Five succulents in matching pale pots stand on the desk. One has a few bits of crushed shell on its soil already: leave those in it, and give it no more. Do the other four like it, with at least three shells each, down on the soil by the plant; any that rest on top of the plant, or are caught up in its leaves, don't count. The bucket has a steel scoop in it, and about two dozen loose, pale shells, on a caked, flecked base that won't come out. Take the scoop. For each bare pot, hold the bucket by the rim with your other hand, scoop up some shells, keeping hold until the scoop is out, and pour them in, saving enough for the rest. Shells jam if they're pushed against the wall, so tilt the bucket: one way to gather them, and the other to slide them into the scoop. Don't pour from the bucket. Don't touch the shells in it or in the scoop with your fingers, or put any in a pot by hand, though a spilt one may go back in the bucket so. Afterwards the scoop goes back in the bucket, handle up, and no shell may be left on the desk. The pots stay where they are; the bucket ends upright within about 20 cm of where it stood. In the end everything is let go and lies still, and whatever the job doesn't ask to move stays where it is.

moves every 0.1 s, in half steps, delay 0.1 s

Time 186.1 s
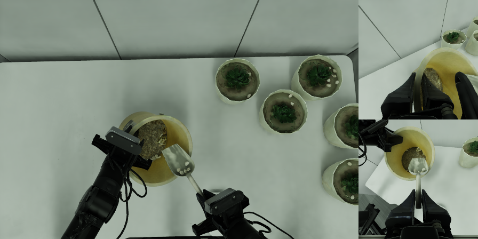C581 R514719242449569551584528546011 L473721283522566572590515459011

R544470482514500503490 L514558520475496454490
R562480504517510503490 L510544521474490450490
R570490523520518506490 L507532524474486447490
R559490529518518507490 L507516521479484453490
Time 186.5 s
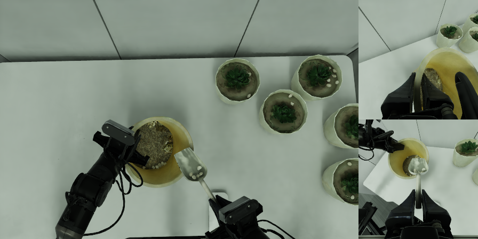C581 R523718240451568554586526544011 L472731283532572561590497457011

R558488536523520509490 L507506521482482456490
R563484542525522509490 L505504520484478457490
R569484545525526509490 L505506520484476457490
R573482543524526507490 L504510518482476456490
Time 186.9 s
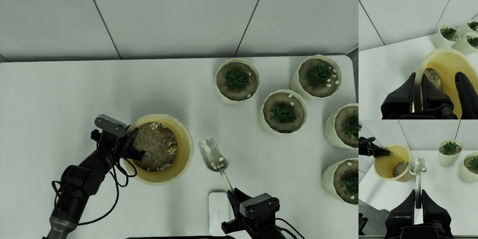C581 R534722245459565564591526533011 L471733285539573556590482461011

R574480542523528506490 L504510518481476455490
R575480539521528504490 L505510517481476455490
R577480536520528503490 L505508517478474454490
R580480533518530502490 L504508516478474454490
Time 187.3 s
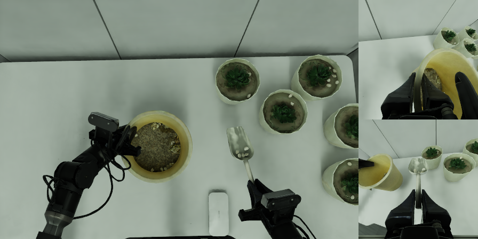C581 R547724251470561573595526518011 L470736285544573553590469468011

R579478532516528502490 L505508514475474454490
R579482529516528502490 L505506514475474454490
R580486528514530500490 L505506514474474453490
R580490525514528500490 L507504513475474452490
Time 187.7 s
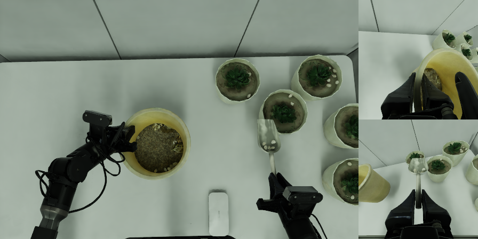C581 R562726255484560578597525500011 L468738286549572549587457476011

R582494521513530499490 L508502514475474452490
R583500519511528497490 L510502513474474453490
R582504518510528499490 L510502510474474453490
R556496518510520499490 L510500510476476459490
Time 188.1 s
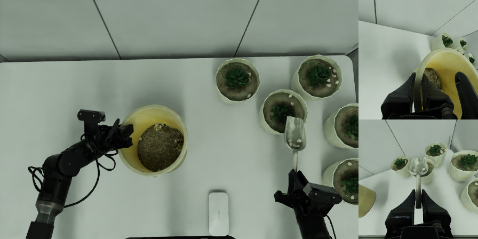C581 R576729257499560580595525483011 L467739287554570546583446484011

R554498515509518497490 L513498510476476459490
R563504513507522499490 L513498510474476456490
R575508511506526497490 L513496510472476454490
R558502511507520499490 L514494509475476457490
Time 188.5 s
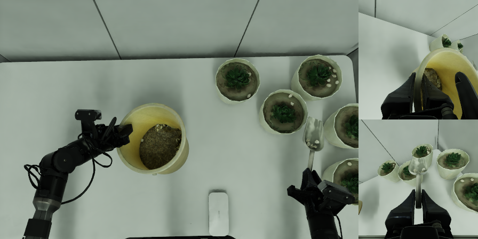C581 R586733257509561579592525470011 L466740287558569544579439490011

R549498510507516499490 L514492509478478460490
R547496510507514496490 L514492509476478462490
R542494509507512496490 L514492509476478462490
R535492510507510496490 L514492509478480463490
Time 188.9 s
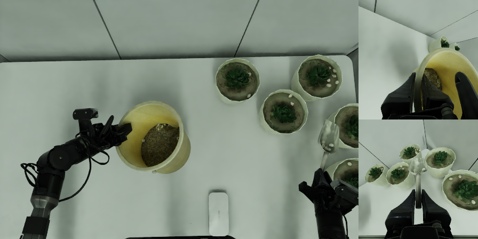C581 R594736257517562576588525460011 L466739287561567543576435495011

R530490510507508496490 L515492507479480464490
R524488510509506497490 L515492507481480466490
R524488510507506496490 L515492507481480466490
R521488510507504496490 L517492509481480466490
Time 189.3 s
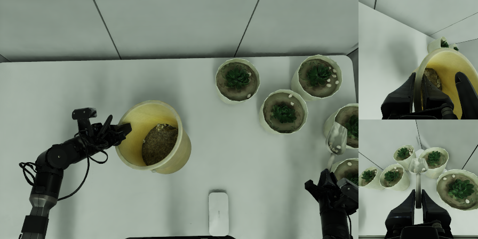C581 R599738257521564574585525454011 L466739287562566542574433498011

R521486510507504496490 L515492507481480466490
R521486510509504494490 L515490507483484469490
R515482513509502494490 L513490504488488476490
R510480513510502496490 L513490502493492482490
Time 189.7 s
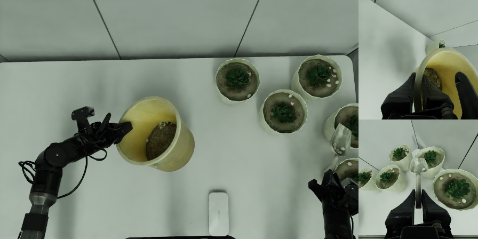C581 R601740256523564573584525452011 L466739288565563542567426507011

R506480511510500496490 L508492500496496487490
R506478511510500496490 L506496500497498491490
R506478511509500494490 L503496500
R506480511509498494490
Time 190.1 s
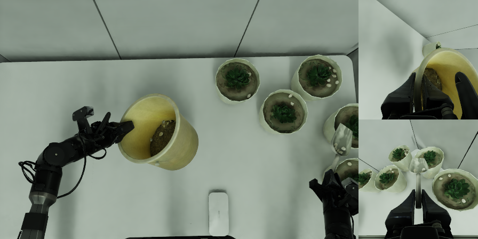C581 R602740257523564573584525451011 L468738288568560543562422511011

R504482510509500494490
R503484509506498494490
R500490506
R499494504
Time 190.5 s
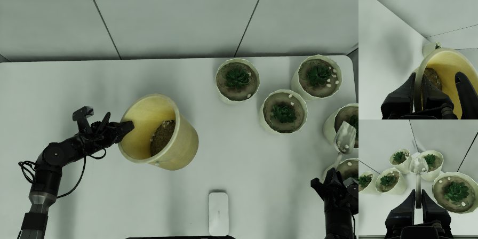C581 R603738258525562575584525451011 L468738288568560543562422511011

R497494503
R499494501
R500496500
hold
hold
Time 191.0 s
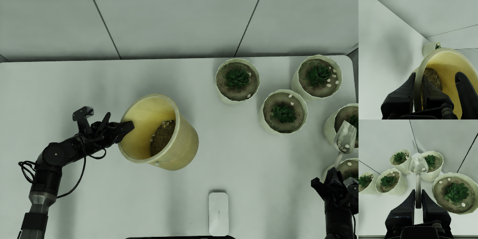C581 R603738258525561575584525452011 L468738288568560543562422511011

hold
R494498508507508513490 L500500500494498497490
R490498515512514524490 L497498500490494493490
R486500522519520534490 L497496500485492490490
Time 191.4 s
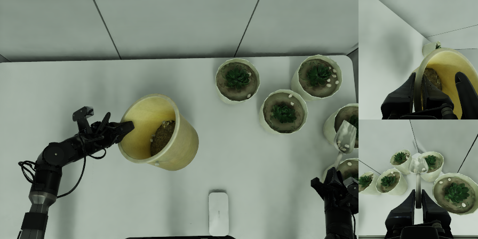C581 R602737258525561576583527451011 L468739288568560542561422513011

R486504525519522537490 L497492500483490486490
R486510525519522540490 L499490501483488483490
R486516525518522541490 L499490501482488481490
R487520527515520538490 L500488500479486476490
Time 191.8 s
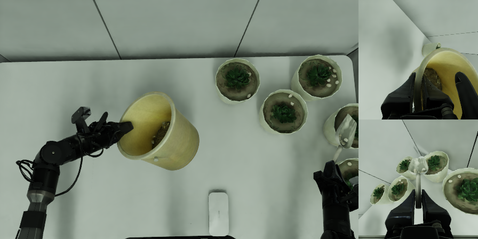C581 R600735263523555580570548447011 L467739288570559540554419524011

R490520530512518536490 L499488499476486470490
R494512534495514530490 L501488499478486469490
R498502535479510524490 L503490494479488470490
R500490537467506521490 L504496493483492474490
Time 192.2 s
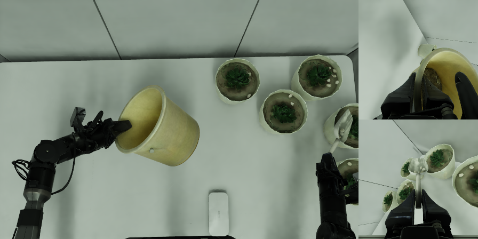C581 R599736269520555581555562444011 L466737288575553540539416538011

R501490533457508519490 L504498493488496479490
R501496527457508519490 L507498493489496480490
R501498524459510521490 L507496493492496480490
R504500521463512519490 L507496493492496480490
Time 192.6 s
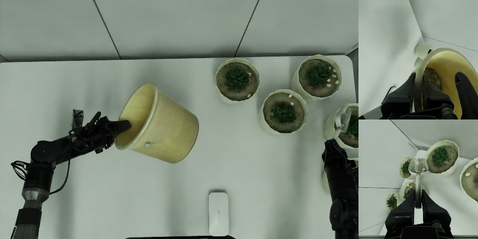C581 R600731277517570570546557432011 L466737288578547541527415546011

R503500520466512519490 L507494493493498482490
R503502520469514519490 L507494493496500484490
R503502520470516518490 L509494492497502486490
R501502518473518518490 L510494490499502487490
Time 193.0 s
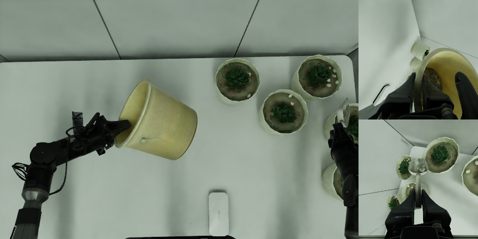C581 R601727282514580558536550421011 L467737288580541543517415550011

R503504517474520520490 L509494489499504487490
R504504516477520517490 L509494489500504489490
R504506513479520515490 L509494489500506492490
R503506511481520515490 L509494489501506493490
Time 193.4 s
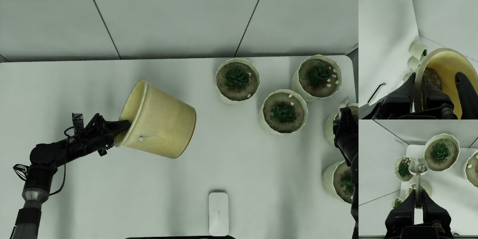C581 R602725288511586549523546414011 L467737288582538544511415552011

R504506510483520514490 L509494489501506496490
R504510504487520513490 L509496489503506497490
R503512500491520511490 L509494489503506497490
R504512501496524513490 L507496490501506499490
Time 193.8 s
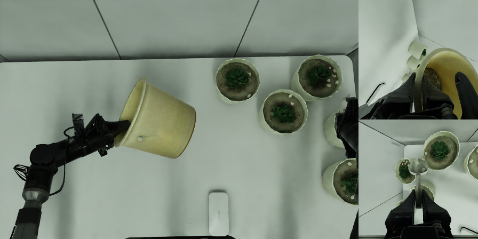C581 R602724291510589544511543411011 L467737288582537544510415552011

R507510504498530516490 L506494494
R508508506500534517490 L503496497
R508508506500536517490
R508508506500534517490
